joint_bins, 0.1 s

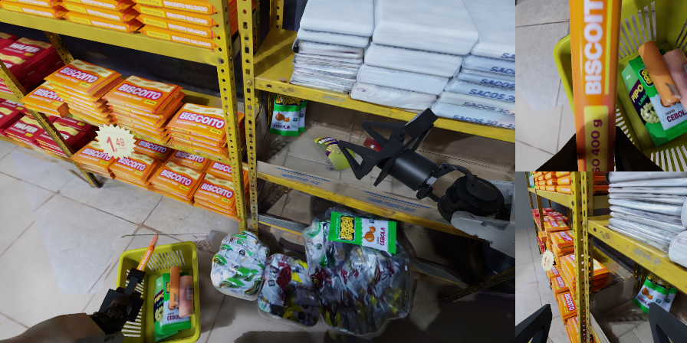R joints -69 -77 93 130 -72 13 -13, 522 -135 882, 74 67 -3, 67 -74 0, 75. L joints 18 71 -83 -97 66 7 -40, 337 463 363, 55 23 -80, -21 -89 -40, 25. Torso joints -533. Base. Camera 164 59 1242, 60 0 -80, 0 -100 0

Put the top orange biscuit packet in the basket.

128 128 128 128 128 128 128 216 127 125 129 135 135 126 133 37 128 128 128 128
